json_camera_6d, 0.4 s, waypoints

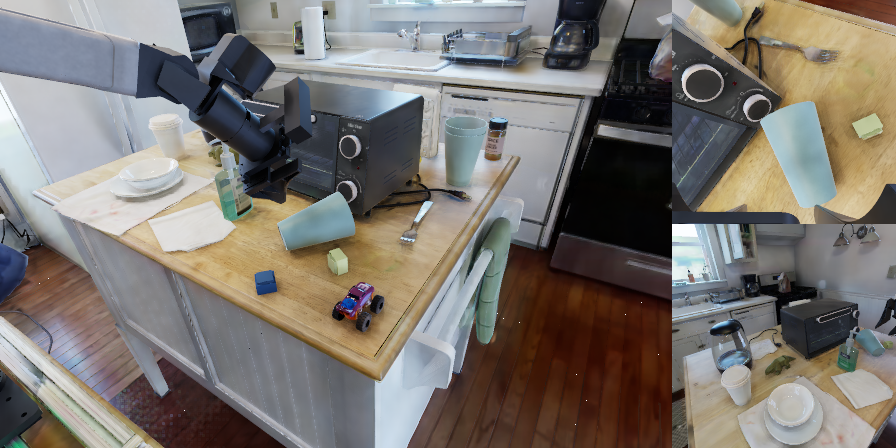R -97 -68 640, 56 37 74, 8 87 -49, 60. Camera 423, -5 -84 -54
{"arm": {"position": [-0.097, -0.068, 0.640], "rotation": [0.828, -0.333, -0.452, 0.079, 0.866, -0.493], "gripper": 0.060}}

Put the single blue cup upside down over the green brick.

{"arm": {"position": [-0.102, -0.048, 0.646], "rotation": [0.554, -0.745, -0.371, 0.303, 0.596, -0.743], "gripper": 0.074}}
